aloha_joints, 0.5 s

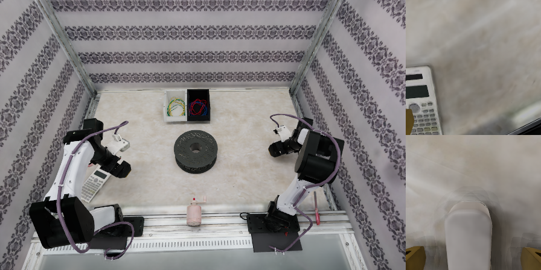R joints -25 100 53 -26 -18 -42, 334 -402 21, 37 15 -92, 35 -94 -1, 67. L joints 10 67 56 -72 8 39, 197 310 139, 13 -10 -99, -53 -85 2, 92. Camera -193 -11 916, 57 -3 -82, -3 -100 1
[0.175, 1.172, 0.980, -1.259, 0.132, 0.685, 0.99, -0.434, 1.742, 0.929, -0.455, -0.307, -0.737, 0.72]

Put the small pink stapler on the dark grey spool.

[0.604, 1.174, 0.963, -1.256, 0.205, 1.093, 1.00, -0.434, 1.742, 0.929, -0.455, -0.307, -0.737, 0.73]
